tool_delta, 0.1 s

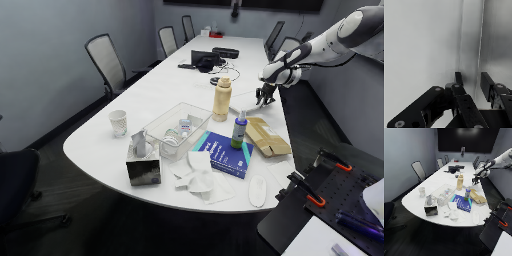R 450 544 1038, -12 97 19, 52 22 -82, 29. Camera 597, 3 58 81, 100 -4 0

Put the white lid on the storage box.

R504492432499499498471
